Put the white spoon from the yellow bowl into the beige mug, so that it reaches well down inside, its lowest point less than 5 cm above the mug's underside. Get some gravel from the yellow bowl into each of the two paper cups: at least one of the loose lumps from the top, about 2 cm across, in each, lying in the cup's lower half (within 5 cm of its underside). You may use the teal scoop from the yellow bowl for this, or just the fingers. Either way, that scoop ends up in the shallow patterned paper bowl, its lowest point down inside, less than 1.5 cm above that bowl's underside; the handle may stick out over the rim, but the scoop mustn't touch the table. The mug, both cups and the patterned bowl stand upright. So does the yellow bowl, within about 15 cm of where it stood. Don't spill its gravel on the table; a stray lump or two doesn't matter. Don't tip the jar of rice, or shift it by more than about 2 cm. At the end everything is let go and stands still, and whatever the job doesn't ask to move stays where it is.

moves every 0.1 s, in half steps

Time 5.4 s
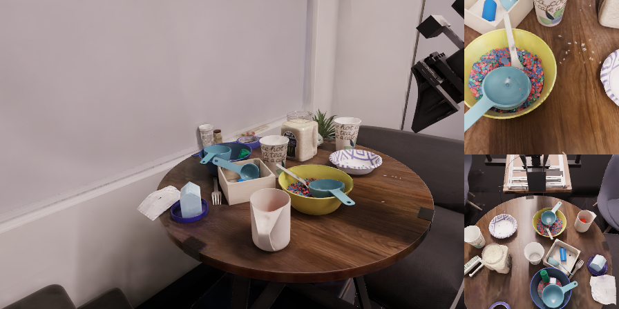C522 R587546375447570548567500574073

R484510493499508498500
R469520485497518499500
R449534478495530498492
R439550477491540496492
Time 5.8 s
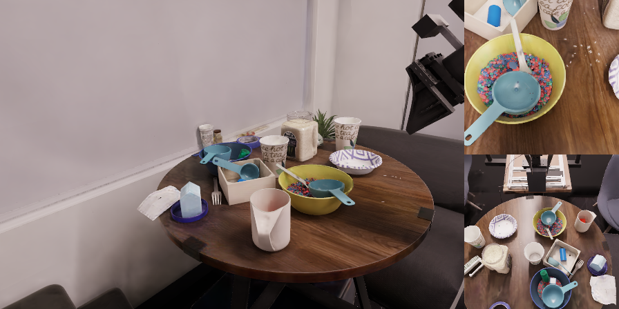C522 R581546371448569550571501571065

R456552491492538493500
R458552494492544493496
R452546492495550496495
R460536495498542497500
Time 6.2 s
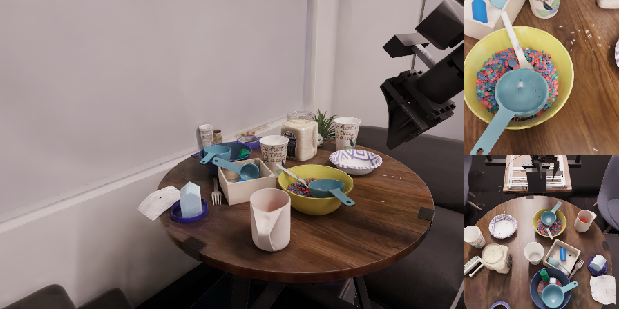C522 R572553368459572556581502558058

R455546486494542494500
R459552484493546492495
R469544490493540492495
R472554479491538489493
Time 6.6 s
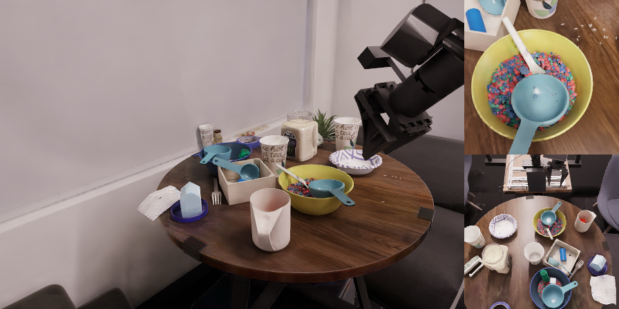C522 R562556366467572560590504544054

R483556478492538486500
R479554480494538485500
R494550481494528485500
R503546485493526483496
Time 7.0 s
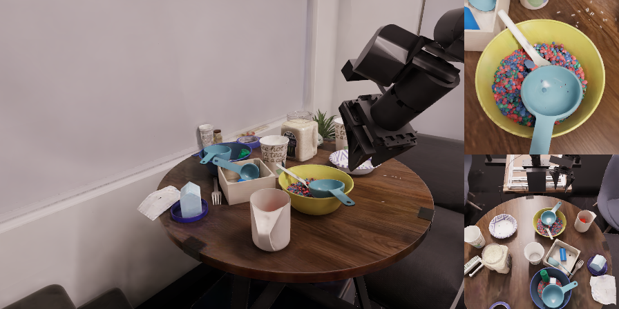C522 R556560363475574562595505532050

R508542489496524484500
R502540487496522484500
R505544484496518484500
R507542484495514482500
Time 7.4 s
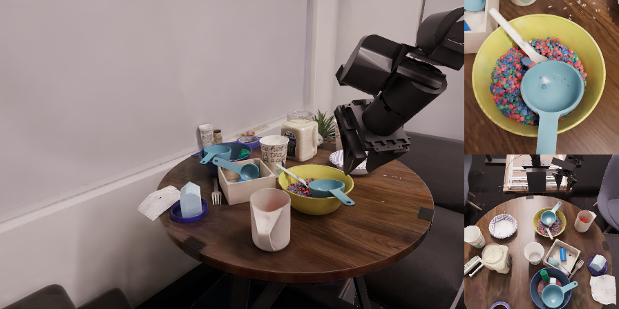C522 R553562362481575563597506522044

R509540488495514482500
R508538489496512484500
R507540487497512483500
R511538487497510483500
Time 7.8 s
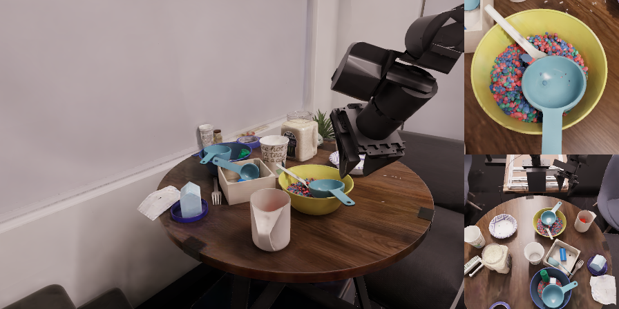C522 R551563361484576563598506517044

R515536489497508483500
R518532492497506483500
R520530495497504483500
R518530495497502483500
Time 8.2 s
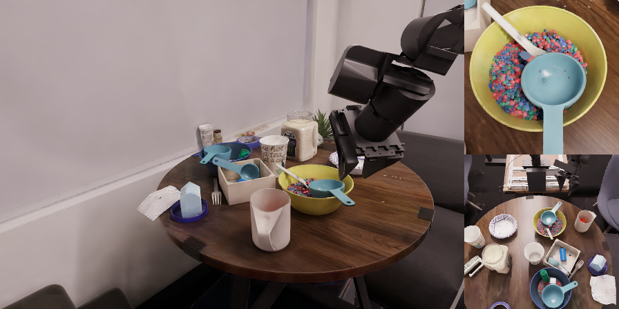C522 R551564361486576563599505515044

R518530495499502482500
R516528496498502485500
R511516496500500491500
R506504499
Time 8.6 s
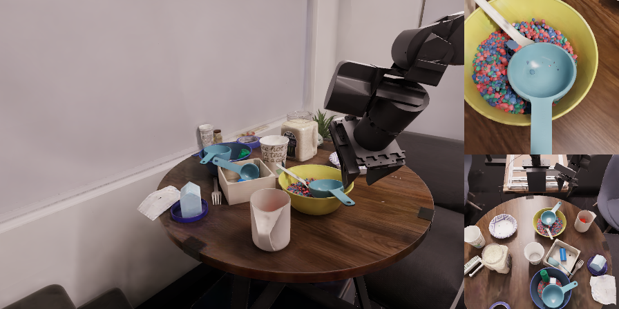C522 R553568360492577563599499514044

hold
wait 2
R500524512
R497546523500502500500
R497546523
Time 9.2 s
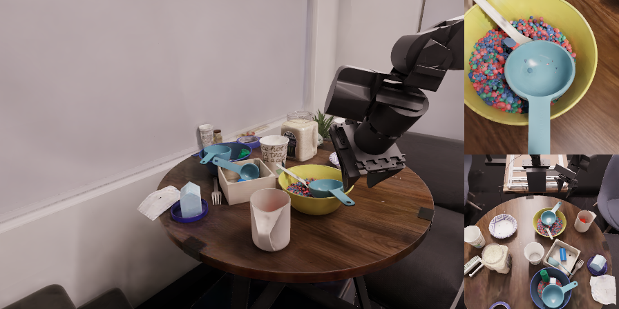C522 R553570360493577563599498514044

R492550530
R489552538
R490556543
R491554537
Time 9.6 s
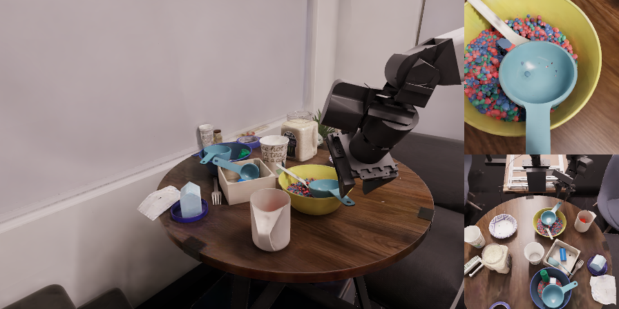C522 R553576364494577563599498513044

R490548531
R490540526
R490536526
R491534525
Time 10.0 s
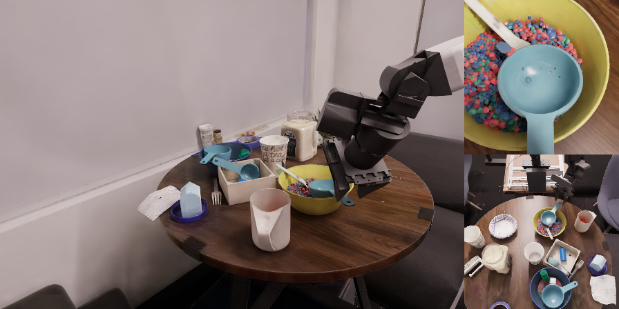C522 R552579367493576564599498513044

R495536524
R497538523
R497538520
R497532515
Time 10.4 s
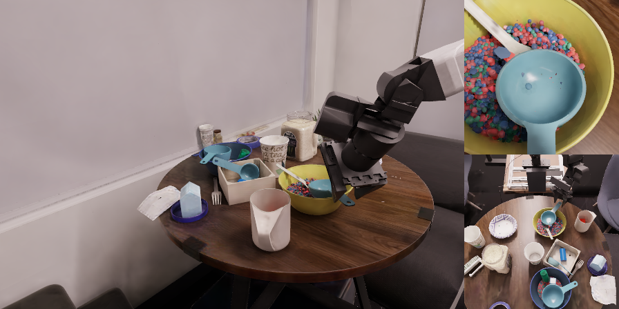C522 R552581369493576565599498513044

R497528511
R498524508
R499524507
R499524507
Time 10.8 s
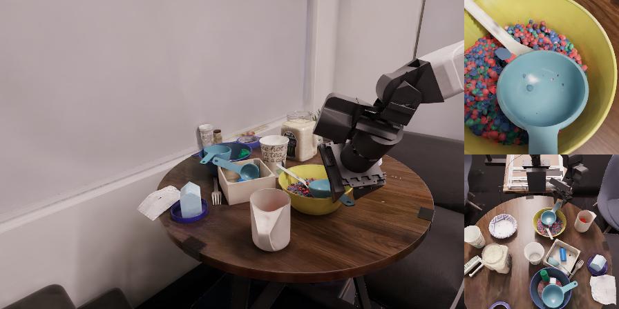C522 R552582369493576564599499513044

R501522506
R499514503
R497506499
R496500500
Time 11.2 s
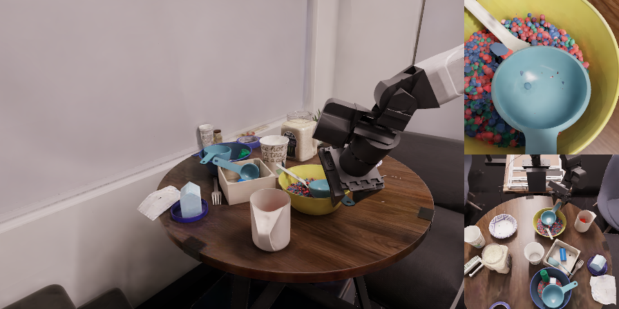C522 R552584370493577563599498514044

R497498499
hold
hold
hold
R502498499500502500464
